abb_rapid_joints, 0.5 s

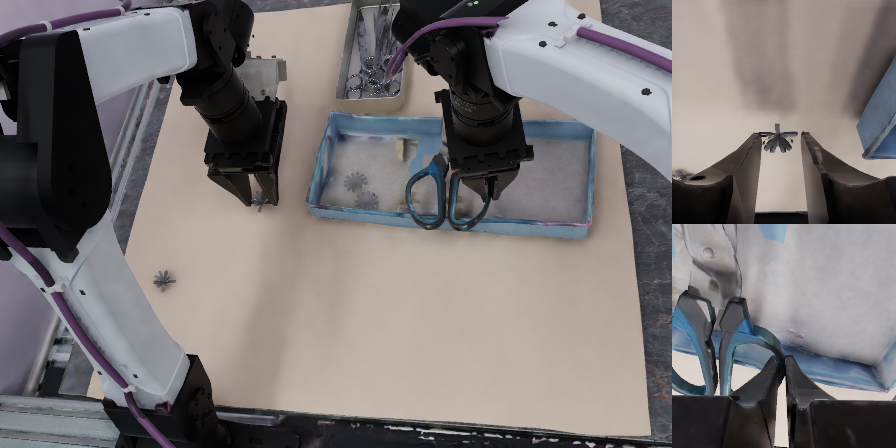R joints 48 138 125 -65 7 32, 327 59 57, 21 8 -98, 27 -96 -2, 8. L joints 5 106 71 -49 0 0, 307 333 35, 5 1 -100, 9 -100 0, 28. Camera -82 -29 703, 45 32 -84, 24 -94 -23
T_ROB_R: MoveAbsJ [47.7,138.0,125.0,-64.9,6.8,32.2], vmax, fine, tool0;
T_ROB_R: g_MoveTo 7.5;
T_ROB_L: MoveAbsJ [5.3,106.2,70.6,-49.4,-0.3,0.0], vmax, fine, tool0;
T_ROB_L: g_MoveTo 27.7;

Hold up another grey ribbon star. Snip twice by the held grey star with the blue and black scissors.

T_ROB_R: MoveAbsJ [47.7,140.5,126.3,-66.8,7.8,35.9], vmax, fine, tool0;
T_ROB_R: g_MoveTo 0.0;
T_ROB_L: g_MoveTo 26.7;
